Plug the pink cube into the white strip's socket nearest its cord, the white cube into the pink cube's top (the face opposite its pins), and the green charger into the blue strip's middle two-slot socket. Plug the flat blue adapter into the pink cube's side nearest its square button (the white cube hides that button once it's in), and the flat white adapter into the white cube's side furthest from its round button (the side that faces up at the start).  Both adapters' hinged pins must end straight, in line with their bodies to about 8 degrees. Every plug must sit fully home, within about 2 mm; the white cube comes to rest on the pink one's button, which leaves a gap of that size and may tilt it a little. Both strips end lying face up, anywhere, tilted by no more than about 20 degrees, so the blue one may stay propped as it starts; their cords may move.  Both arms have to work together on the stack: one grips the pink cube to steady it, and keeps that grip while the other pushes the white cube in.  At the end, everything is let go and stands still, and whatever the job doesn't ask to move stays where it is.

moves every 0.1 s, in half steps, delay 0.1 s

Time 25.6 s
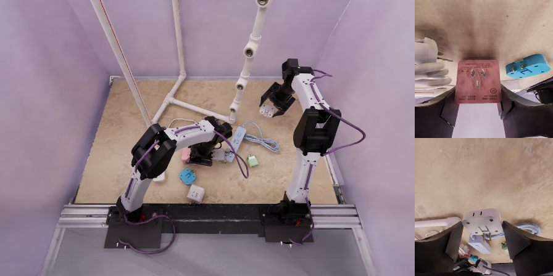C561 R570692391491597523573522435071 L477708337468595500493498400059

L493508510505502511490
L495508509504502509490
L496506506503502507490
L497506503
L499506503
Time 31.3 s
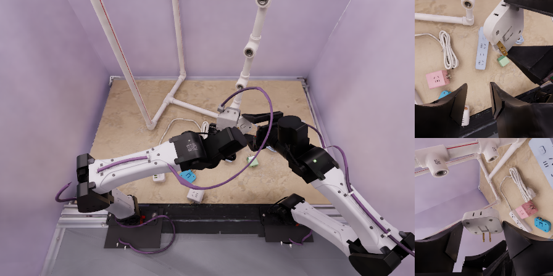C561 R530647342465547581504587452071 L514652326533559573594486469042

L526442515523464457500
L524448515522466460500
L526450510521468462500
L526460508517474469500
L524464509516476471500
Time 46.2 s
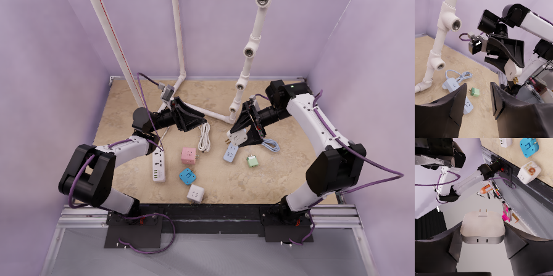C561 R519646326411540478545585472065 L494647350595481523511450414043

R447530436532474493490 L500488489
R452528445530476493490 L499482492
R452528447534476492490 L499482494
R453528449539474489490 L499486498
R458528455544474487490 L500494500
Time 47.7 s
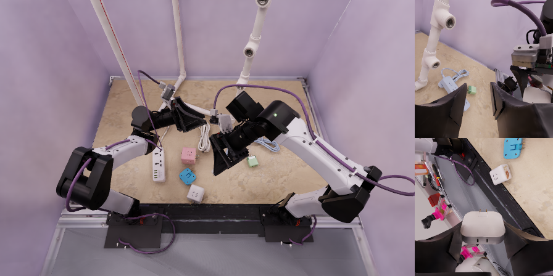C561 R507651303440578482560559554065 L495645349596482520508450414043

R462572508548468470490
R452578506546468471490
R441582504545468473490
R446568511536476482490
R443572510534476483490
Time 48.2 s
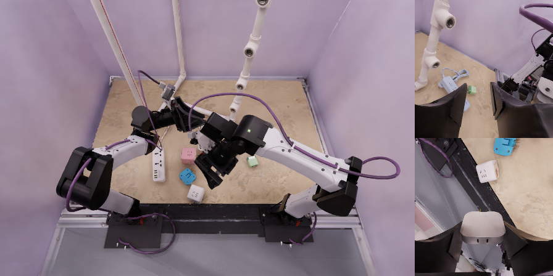C561 R501664297462592489554531578065 L495645349596482520508450414043

R440574507532476484490
R440572503530476484490
R437574495528474485490
R441566500527478488490
R444558503526480490490
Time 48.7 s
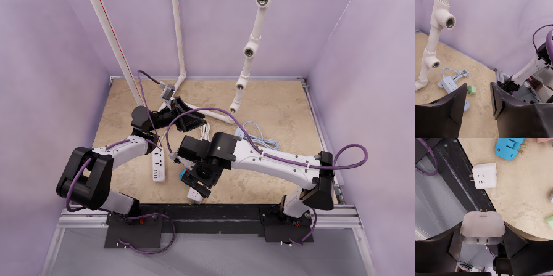C561 R495676294476597495546516588065 L495645349596482520508450414043

R447550504524482494490
R452536506521484497490
R456530509518488501490
R461526511515490504490
R463528510514490502490
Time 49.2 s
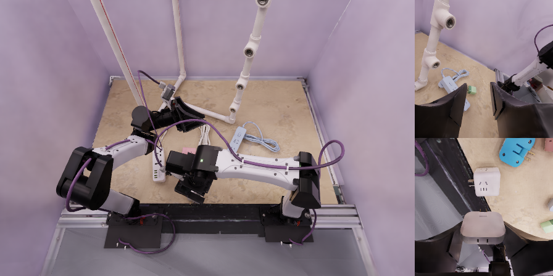C561 R491682292482598499540508591065 L495645349596482520508450414043

R466530508512490503490
R468534506512490501490
R469534503512490501490
R471536504511490500490
R476532504511492500490
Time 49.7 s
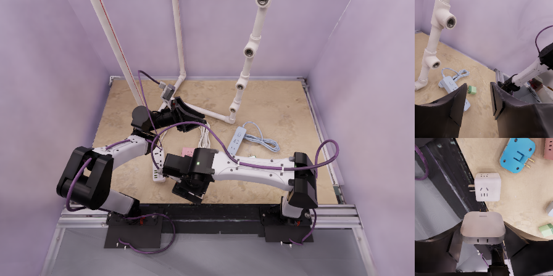C561 R489684292482598501538506592065 L495645349596482520509450414043

R480530504510492498490
R481524506509494500490
R483522505509494500490
R483522505509494500490
R483522505509494500490
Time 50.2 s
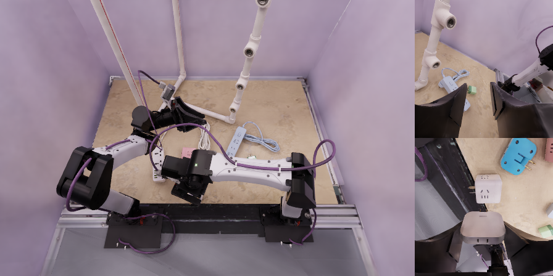C561 R488685292482598502537505593065 L495645349596482520509450414043

R485522505506494499490
R491516504
R497510503
R503504501
R504500498
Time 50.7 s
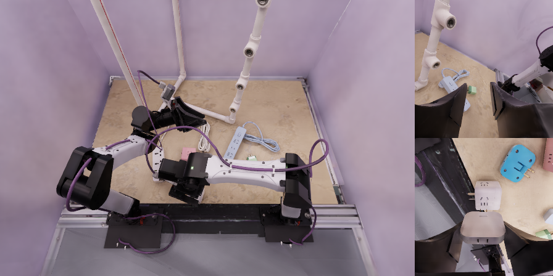C561 R486688293482598505534502594065 L495645349596482520509450414043

R504500498
R504498498
R503498497
R503498497
R504498498
R502498499
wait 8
R499500503500502504490
R498504505500502511490
R498508505500502511490
R493506503500500511490
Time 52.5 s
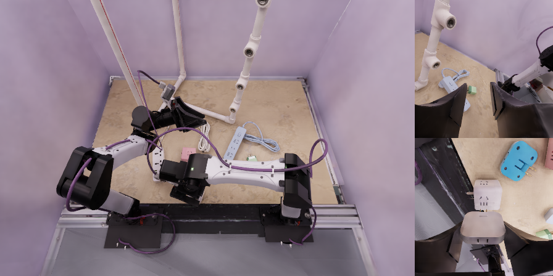C561 R488691292484599505534501594065 L495645349596482520509450414043

R483494505501500513490
R481490506501500513490
R485490505500500511490
R486490504500500511490
R488490503500500511490
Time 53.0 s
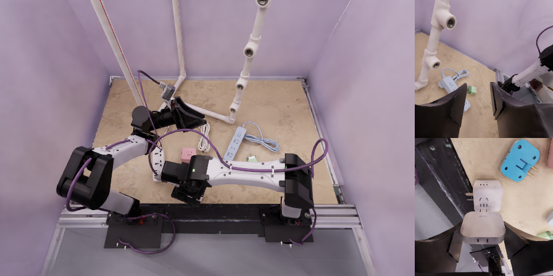C561 R487691293482598505534502594065 L495645349596482520509450414043

R491490504500500509490
R493490503499500507490
R495494502
hold
hold
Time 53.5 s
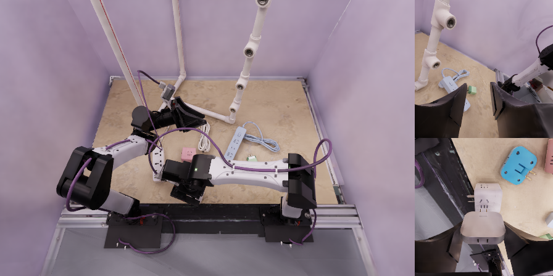C561 R486690293478597505534503594065 L495645349596482520509450414043

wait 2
R501502502
R500506504
R500508504
R502512504
R501512502
R502510499
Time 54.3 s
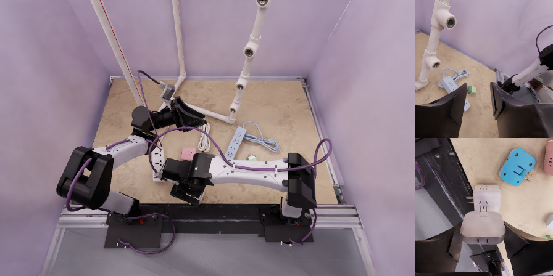C561 R486690294477597505534503594065 L495645349596482520509450414043

R502506499
R500506500
R502506499
R502506499
R502506499
R502504499
hold
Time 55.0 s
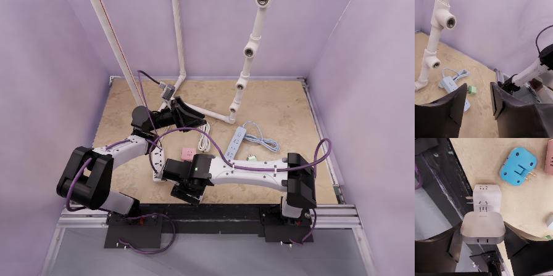C561 R486691294477597505534503594065 L495645349596482520509450414043

hold
R500504500
R500506500
R500508500
R500508500
R500508500
R497508499
R497510499
R498512501
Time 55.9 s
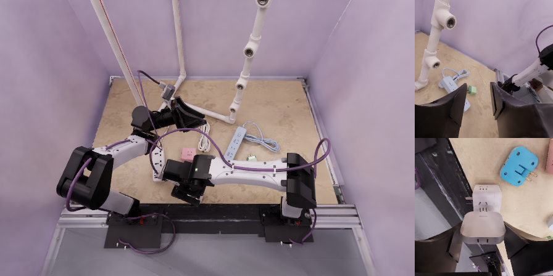C561 R486692294478597505534503594065 L495645349596482520509450414043

R500510500
R500508500
R500506500
R498504501
R500504500
hold
R500504500
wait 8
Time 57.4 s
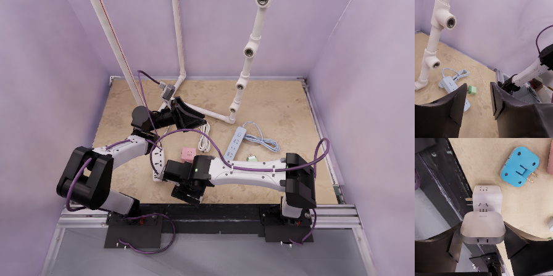C561 R486693294477597505534504594065 L495645349596482520509450414043

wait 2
R500504500
R498510501
R504522498500500496490
R510532498500500491490
R517538495499500487490
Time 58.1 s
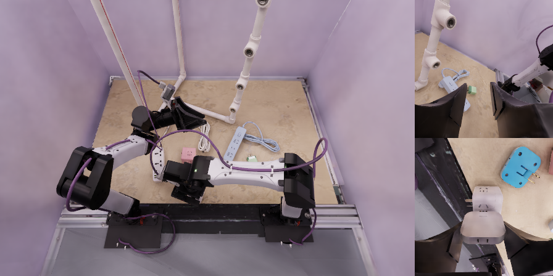C561 R486694294478597504534504594065 L495645349596482520509450414043

R524542494497500484490
R524542494497500484490
R530548493498500481490
R534552492497500477490
R537556490497500477490
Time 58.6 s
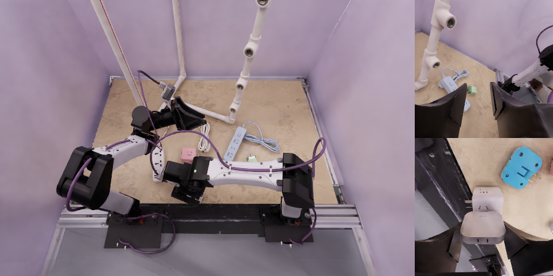C561 R486696293478598504534504594065 L495645349596482520509450414043

R500500500500500500490
R500500500
R500498500
R502498499
R502496499
R502496499
R507478501500492500490
R512460501500484500490
R522454506500470500490
R530450509500458500490
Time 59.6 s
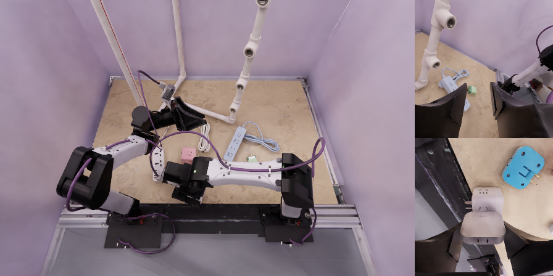C561 R487696293479598503530503595065 L495645349596482520509450414043

R533450510501450502490
R533446510501446506490
R534446507501442508490
R536450506501442506490
R542460506500440504490
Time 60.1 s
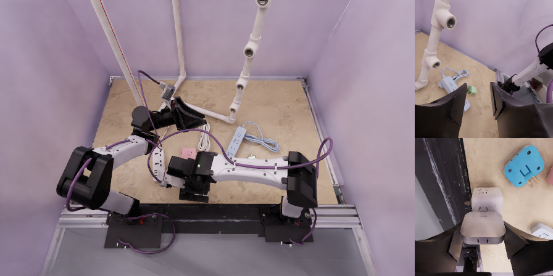C561 R491693296481598498504503600065 L495645349596482520509450414043

R545470502499440503490
R548476500498440501490
R547476501498440501490
R545476502497440503490
R547478501497440503490
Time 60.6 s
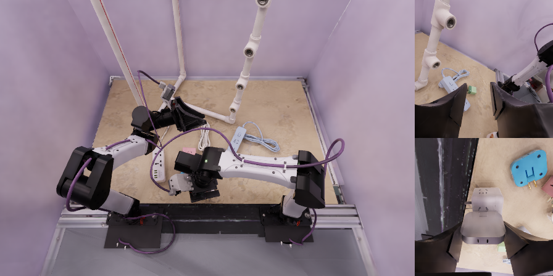C561 R497691298484598491471503596065 L495645349596482520509450414043

R548480499497438503490
R545480498497438503490
R545484498497438503490
R545486498496440502490
R545490498496440502490
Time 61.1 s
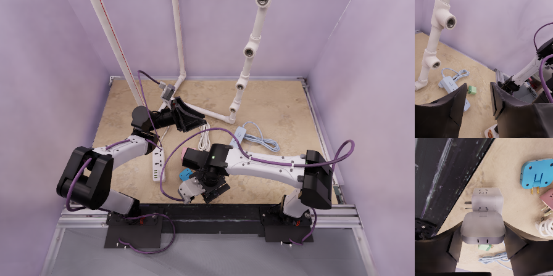C561 R504691300487598486440503580065 L495645349596482520509450414043

R545492498496440502490
R544494496496442502490
R541494495496448502490
R536492493495456502490
R526490490495468502490
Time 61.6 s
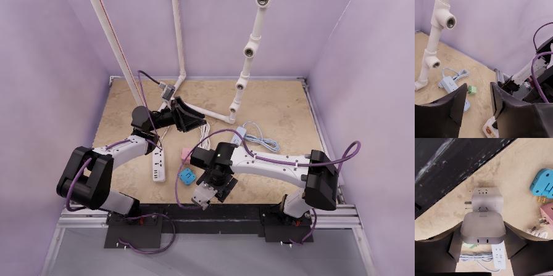C561 R510694302493598483418504558065 L495645349596482520509450414043

R521492488495478502490
R518496487495484502490
R518498486495488502490
R515500489495490502490
R509494490495494504490
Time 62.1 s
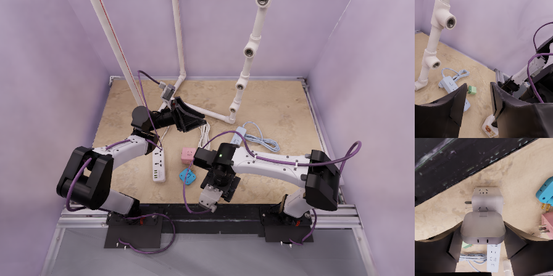C561 R512696302496598481412505547065 L495645349596482520509450414043

R509494490495496504490
R507492490
R509492490
R507492490
R509492490
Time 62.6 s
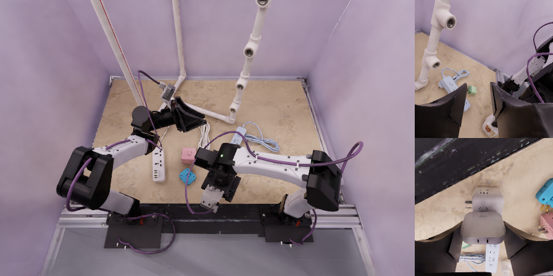C561 R512696303496598481411505545065 L495645349596482520509450414043

R507492490
R505492491
R504494494
R505496496
R505496498
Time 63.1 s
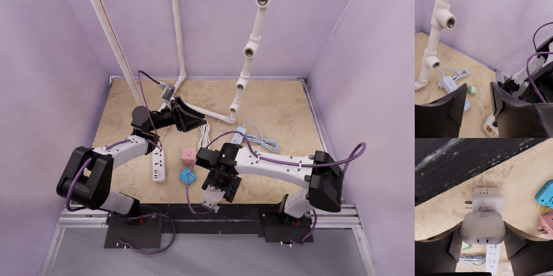C561 R513696302494598480411504545065 L495645349596482520509450414043

R505496498
R504498498
hold
hold
hold
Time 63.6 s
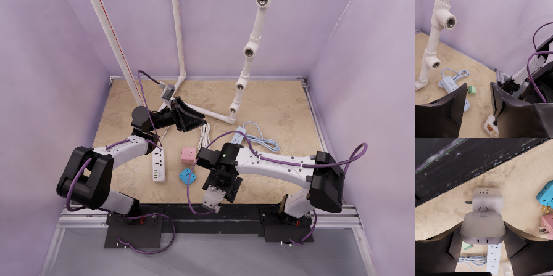C561 R513695301495598479411505545065 L495645349596482520509450414043

hold
R498500501502500499524 L484478514500494500500
R498500501502500499524 L469454525500488500500
R498500501502500499523 L468452527500488500500
R501472506 L456426535504484498500
R503444512 L452408541505482498500
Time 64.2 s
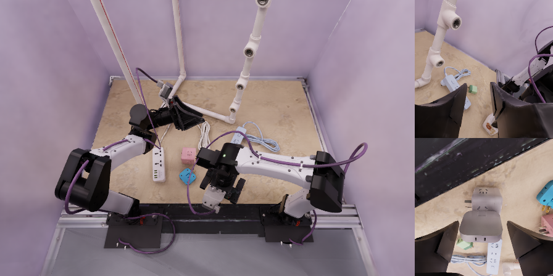C561 R514695301495598479411505545087 L492644351596483524512448415043

R495418524504504500500 L446400546504480498500
R489404533507506501500 L442394547504480498500
R475416542511514500500 L459422531502486499500
R466434548515520494500 L474450516500492500500
R465458548515524489500 L488474503
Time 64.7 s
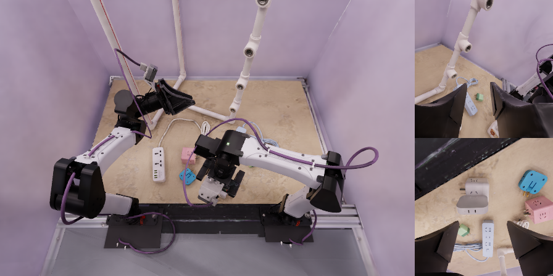C561 R509679305488598483412498547088 L484630359592481533521451415043

R450496546514528483500 L492478501
R440520537516530482500 L493474499
R432530534518528481500 L493472499
R424542527519526483500 L493472499
R419546525520526485500 L493474499
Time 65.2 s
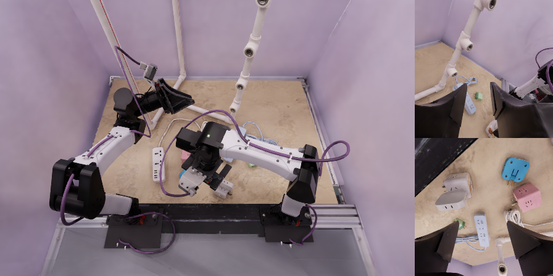C561 R498677312493599491419500559088 L483630359592483534521449417043

R423550523518526487500 L495486498
R420556522520524487500
R424562521520522487500 L500504500
R427560519521520488500 L500506500
R450546516517516490500 L500506500
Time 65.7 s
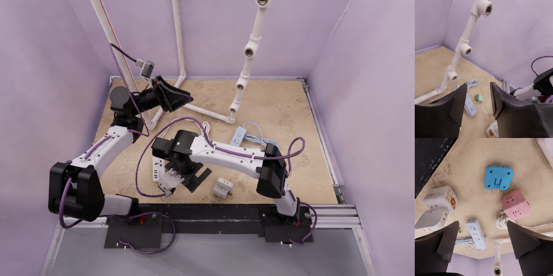C561 R484687314501600499427502568088 L483627359592481534522451416043

R464542512517514490496 L500504500
R472536510517510490500 L502504499
R473538508517508488500 L500504500
R476542506514506487500 L501504502
R482540504514506487500 L501504502
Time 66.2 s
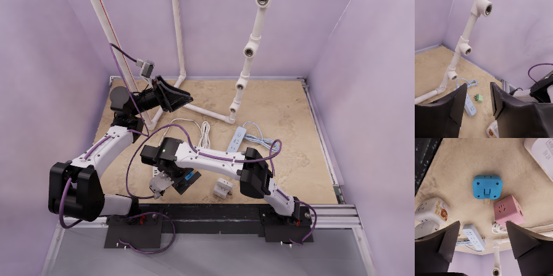C561 R478693315506600504431501572084 L483627359592482534521451416043

R485532506513506490500 L501504502
R487526506513504490500
R485524506512504493500 L501504502
R486528504511504491500 L501504502
R488528503511502491500
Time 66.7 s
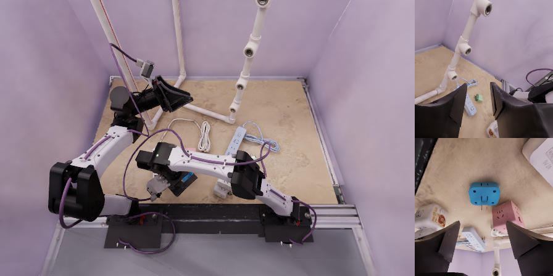C561 R475697315509599507433501574084 L483627359592482534521451416043

R491524504509502491500
R495518504508502494500
R495514504508502494500
R496512506507500495500
R496512506507500495500
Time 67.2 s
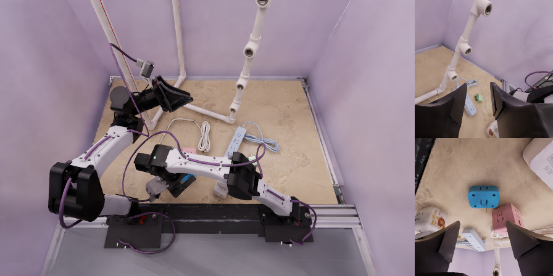C561 R474699315511599509433501574084 L483627359592482534521451416043

R497514503507500495500
R501510502
R500504500
hold
hold
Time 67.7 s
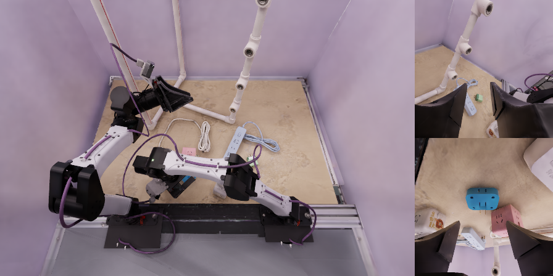C561 R474701315514598512433501574084 L483627359592482534521450416043

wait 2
R501518502
R503534503
R503536503
R504542505
R499536507501500506500
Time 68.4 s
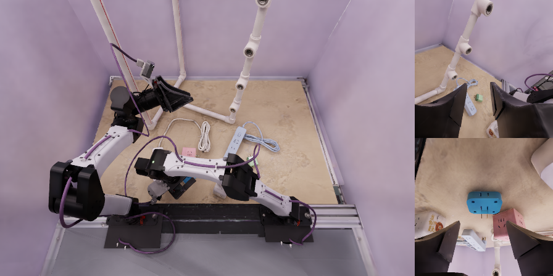C561 R475704315516598511433502574084 L483627359592482534521450416043

R499536507501500506500
R499528507501498506500
R492516508500498509500
R492512508500498509500
R497514508501498506500
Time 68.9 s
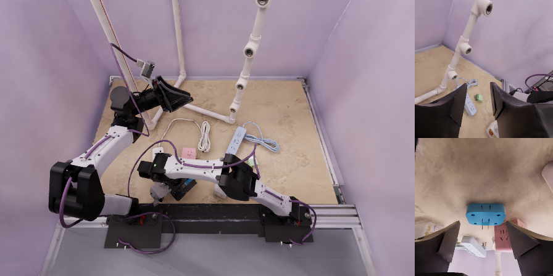C561 R475711315516598511433502574084 L483627359592482534521450416043

R500516509501498506500
R501516508
R501510508
R500502509501498506500
R498496510501498506500
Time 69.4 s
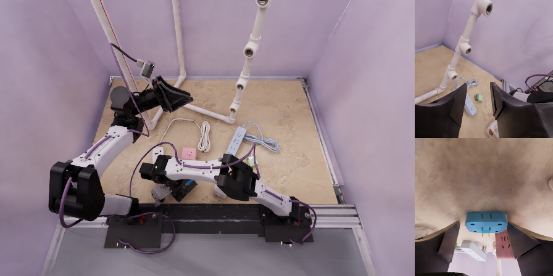C561 R476714315516598512433502574084 L483627359592482534521450416043

R498496510
R499494507
R499494507
R499494507
R499494507
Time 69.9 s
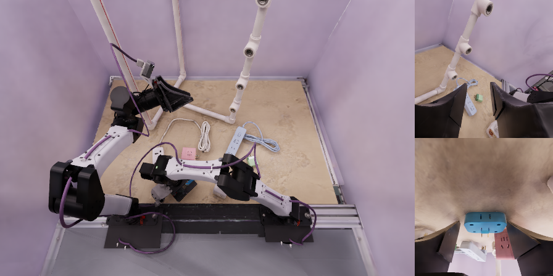C561 R476715315515598512433501574084 L483627359592482534521450416043

R499494507
R500494504
R500494500
R500494496
R500494496
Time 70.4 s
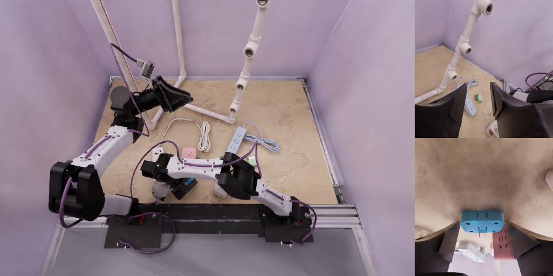C561 R476715317514598513433500574084 L483627359592482534521450416043

R498494496
R498496496
R500498496
R500498496
R500500496
hold
R501500497497500499460
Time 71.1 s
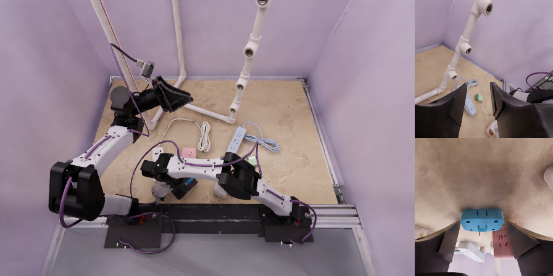C561 R476714317513598513433499574084 L483627359592482534521450416043

R501500497497500499460
R501500497499500498460
R499500498500500500460
R500500500500500500460
R500500500500502500460
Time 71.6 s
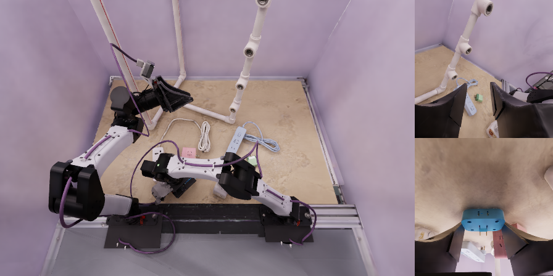C561 R476714317513598512433500574064 L483627359592482534521450416043

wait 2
R500474500
R502450499501504502490
R506436493500520509490
R508432488500534515490
R513440481500546520490
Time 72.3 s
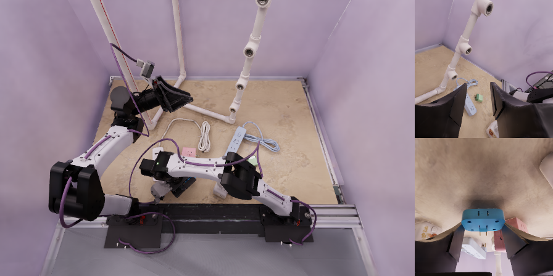C561 R476709316513599511435500576065 L483627359592482534521450416043

R516450477500552524490
R520466476499556522490
R521478478499558522490
R512482482500558524490
R508484483499560527490
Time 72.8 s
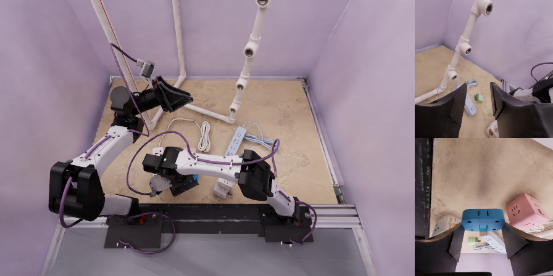C561 R481699311504599509459493591065 L483627359592482534521450416043

R505482487500560529490
R505478491500560530490
R505478496500560530490
R504478498499560531490
R502478504497560532490
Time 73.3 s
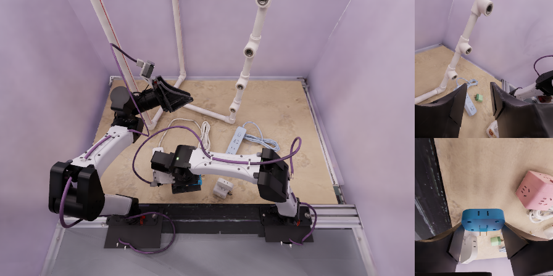C561 R485694308494599509490490599065 L483627359592482534521450416043

R501478508497560532490
R501478513497558532490
R502478514497558532490
R503478516495556533490
R502476519495556533490
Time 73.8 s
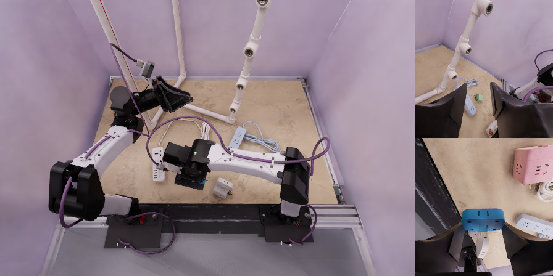C561 R490687308482598512524493597065 L483627359592482534521450416043

R502476523496556535490
R501474526496556535490
R500476530494556536490
R499474533494554536490
R499474538494554536490
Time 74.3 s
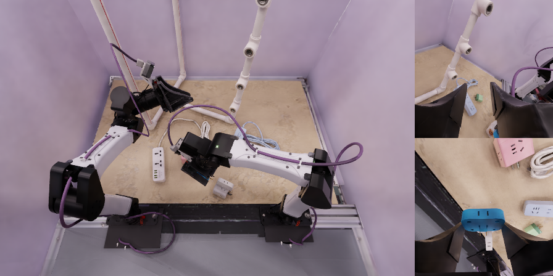C561 R495681310471594516554502584065 L483627359592482534521450416043

R499474538494554536490
R500472539495552537490
R501472541495552537490
R500470544495552537490
R498468545495552537490
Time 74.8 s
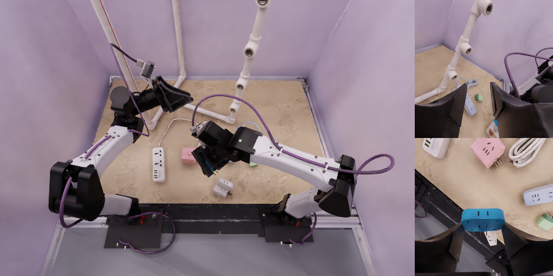C561 R500675315461589523575516564065 L483627359592482534521450416043

R498470545493552538490
R498470545493550538490
R500470544493550538490
R497468543495550537490
R496468541494550536490 L506478480498486496500
